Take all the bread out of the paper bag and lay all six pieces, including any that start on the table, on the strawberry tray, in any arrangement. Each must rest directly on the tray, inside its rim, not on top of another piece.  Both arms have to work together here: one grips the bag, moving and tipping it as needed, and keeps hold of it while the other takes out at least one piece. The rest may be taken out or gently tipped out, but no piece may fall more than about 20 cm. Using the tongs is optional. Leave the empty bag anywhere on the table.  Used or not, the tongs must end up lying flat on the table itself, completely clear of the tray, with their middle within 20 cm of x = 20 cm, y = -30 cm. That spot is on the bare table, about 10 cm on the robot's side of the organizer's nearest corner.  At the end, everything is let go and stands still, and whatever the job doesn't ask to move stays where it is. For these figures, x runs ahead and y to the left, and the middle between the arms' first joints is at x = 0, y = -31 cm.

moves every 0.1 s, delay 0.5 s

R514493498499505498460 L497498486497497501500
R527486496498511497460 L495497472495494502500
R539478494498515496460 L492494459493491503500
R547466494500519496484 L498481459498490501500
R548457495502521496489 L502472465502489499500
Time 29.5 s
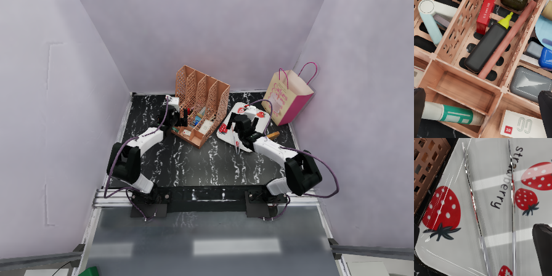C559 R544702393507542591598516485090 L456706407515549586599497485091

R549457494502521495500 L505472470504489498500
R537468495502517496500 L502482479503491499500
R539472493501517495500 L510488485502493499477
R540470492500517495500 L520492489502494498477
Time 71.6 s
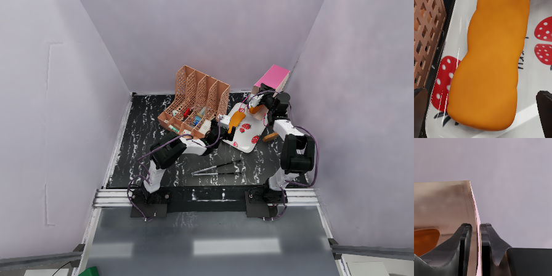C559 R570666428452499588512401506005 L527718397543524587590497457087

R488498476506499496496 L487458471516507490500
R488499475507500495496 L484461469515507490500
R486501472507500494496 L478467462515508492500
R489497477506500495496 L484468471513506493500
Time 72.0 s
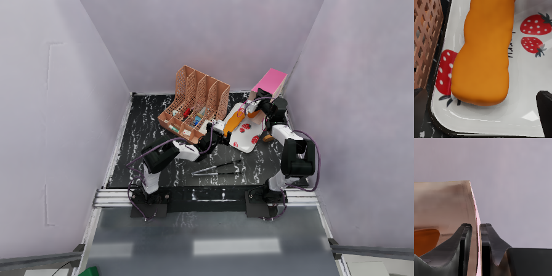C559 R566670423450500587510401506005 L522712389550515585587495450087

R489497477506499495496 L484469471513506493500
R490501476505499496496 L482474469511506494500
R487507471504498496496 L475482462510507496500
R489505477503498496496 L474479459511508495500
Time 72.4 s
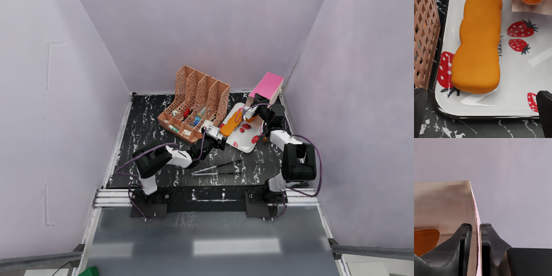C559 R561674416448501585508400506005 L516706378557504582582495444087

R494498486504500497496 L476474460513508493500
R499492493505501497496 L478474463513507493500
R500493495505501497496 L484477473512505494500
R500494494504501497496 L487479477510505494500
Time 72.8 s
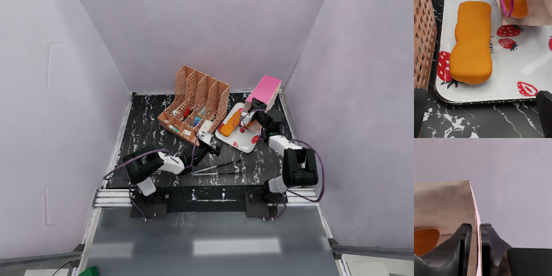C559 R558676410446501584506400505005 L510702369561497579579496439087

R500494494504501497496 L488482480509504495500
R500495495504501498496 L488485479508504496500
R499496497503500499496 L489485481508504496500
L490486484507503496500
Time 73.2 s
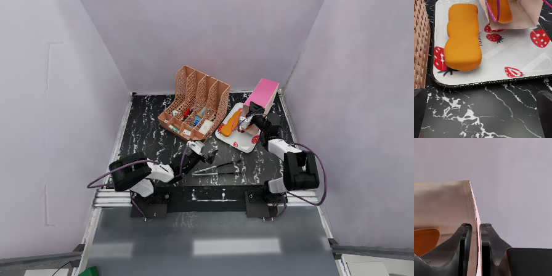C559 R555678406445502583505400505005 L503699357567490574574497432087

L491489487506502497500
L492491488506502497500
R500503500 L492491489506502497500
R500503500 L492492489506502498500
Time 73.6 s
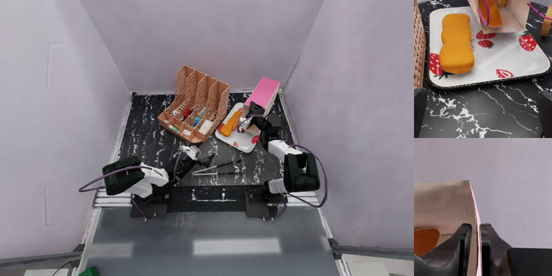C559 R555677405445500584503400502005 L500696351570484570571497429087

R500502500 L492491489505502498500
L494490491505501497500
L495493494504501498500
L497498497504500500500
